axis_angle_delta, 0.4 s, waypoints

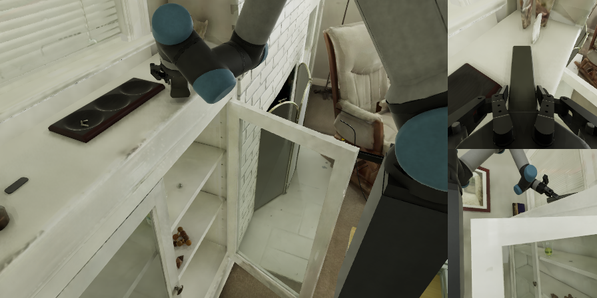R 611 -122 750, 39 -60 -69, -84 -55 0, 48. Camera 153 547 1101, 35 -73 -59, -90 -43 0

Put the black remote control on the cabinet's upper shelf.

position: -0.5 0.1 2.4; rotation: -0.34 -0.68 0.65 0.2; gripper: 0.8
